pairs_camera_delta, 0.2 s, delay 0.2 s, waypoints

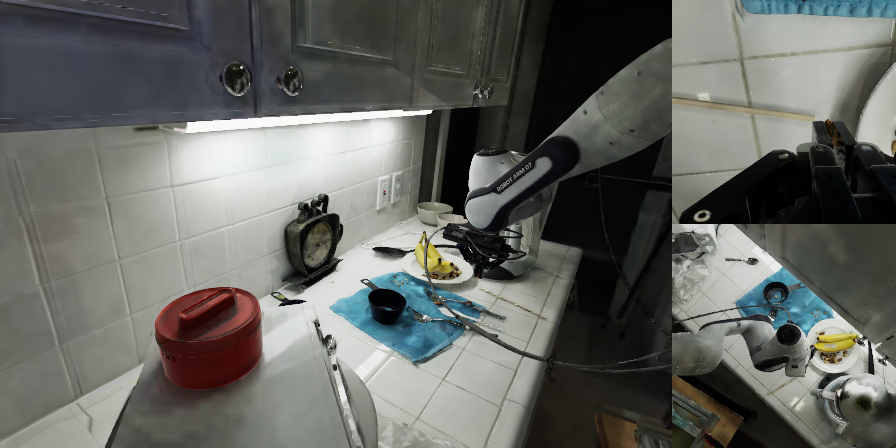R 386 130 980, 13 84 52, -74 -26 62, 5. Camera 506, 2 -94 -34

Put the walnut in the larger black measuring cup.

position x=-22 y=-12 z=-29 rotation rx=-2.1 ry=-2.1 rz=-1.3 grip=-5
